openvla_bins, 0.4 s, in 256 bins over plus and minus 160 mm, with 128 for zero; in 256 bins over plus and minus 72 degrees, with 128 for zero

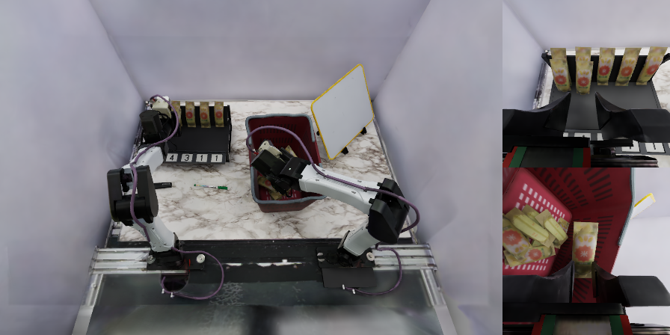R 158 -10 904, 24 -39 89, 55 -70 -45, 32. L -323 -177 1019, 0 -64 77, 100 1 1, 52. Camera 957, 0 -50 -87

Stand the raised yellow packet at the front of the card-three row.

118 121 124 132 126 128 76 150 141 123 116 142 124 173
